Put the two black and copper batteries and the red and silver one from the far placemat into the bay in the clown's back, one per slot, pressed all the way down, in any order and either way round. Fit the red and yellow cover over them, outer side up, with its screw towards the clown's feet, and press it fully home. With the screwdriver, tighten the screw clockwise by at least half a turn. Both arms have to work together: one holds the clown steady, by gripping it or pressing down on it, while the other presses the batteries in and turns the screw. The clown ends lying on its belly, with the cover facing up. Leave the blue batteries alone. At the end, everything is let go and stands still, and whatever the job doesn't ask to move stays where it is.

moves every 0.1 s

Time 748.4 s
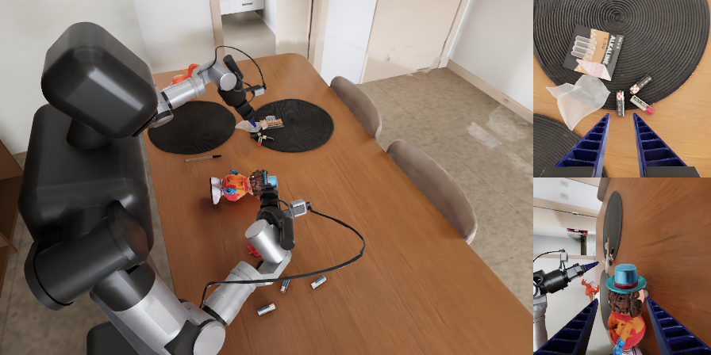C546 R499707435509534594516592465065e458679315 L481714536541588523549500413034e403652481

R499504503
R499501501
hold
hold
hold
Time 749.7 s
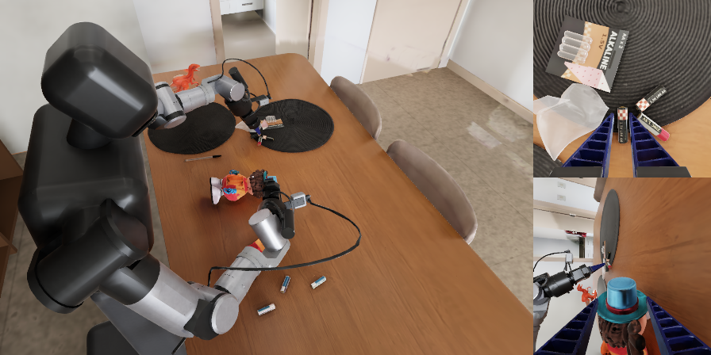C546 R501713448510534594516592465065e464676326 L486729540541588524551500414023e415651478

R500504510 L500512499
R501504508e509494504 L501505499
R501503509e511493504 L501501499
R501505507 L501501499
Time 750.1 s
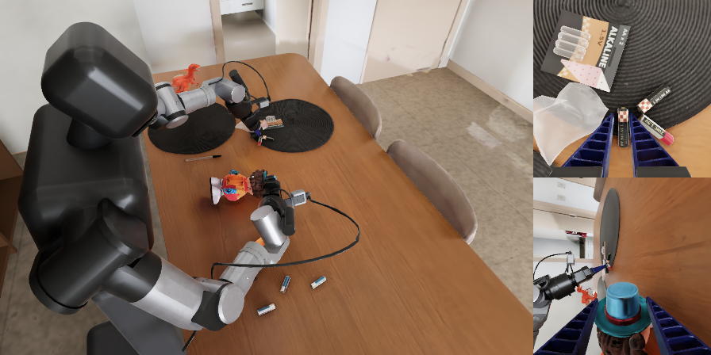C546 R501715452510534594515592465065e466674329 L486730540541588524551500414023e417651477

R500504507 L501501499
R500502508
R501502507
R502502506e508494504
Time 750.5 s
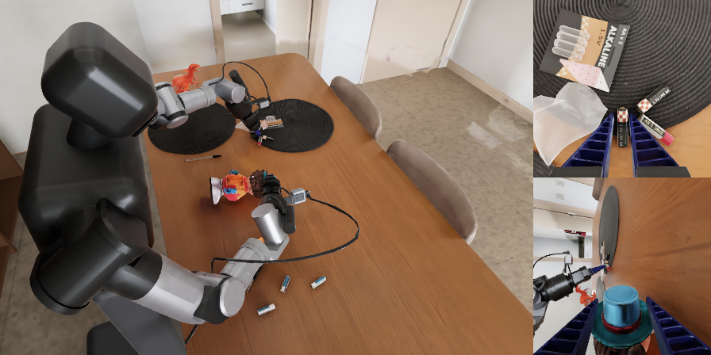C546 R501716455510534594515593465065e467673332 L486731540541588524551500414023e417651477

R501501504e508495501
hold
hold
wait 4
R500500500500500500492 L500500500500500500492
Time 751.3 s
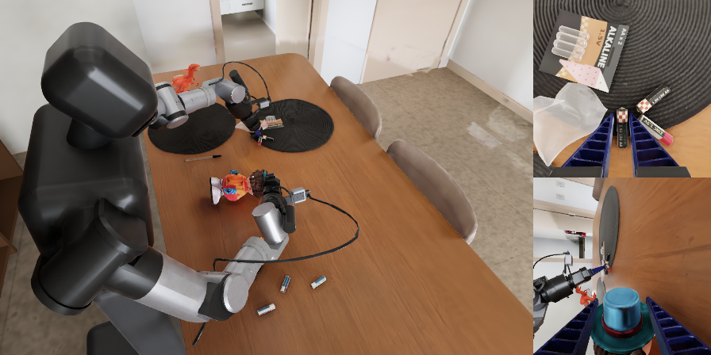C546 R501716455510534594515592465064e468672333 L486731540541588524551500414021e417651477

R500500500500500500492 L500500500500500500492
R500500500500500500484 L500500500500500500487
R500500500500500500484 L500500500500500500489
R500500500500500500484 L500500500500500500490
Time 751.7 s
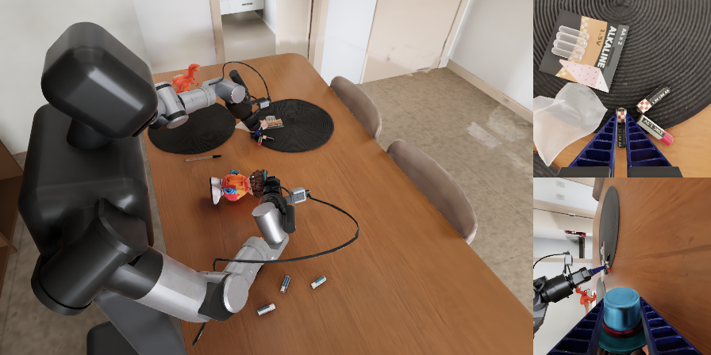C546 R501716455510534594515592465046e468672333 L486731540541588524551500414013e417651477

R500500500500500500484 L500500500500500500495
R500500500500500500492 L500500500500500500495
R500500500500500500492 L500500500500500500495
R500500500500500500492 L500491500
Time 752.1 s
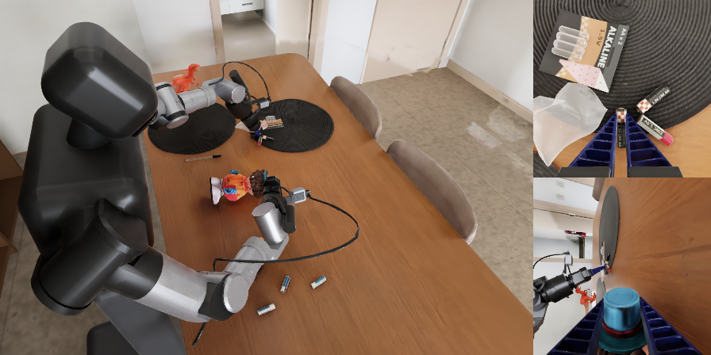C546 R501716455510534594515592465046e468672333 L486730540541588524551500414013e416651477

L500481500
L498471497
L497466492501501500490
Re507496497 L498472493
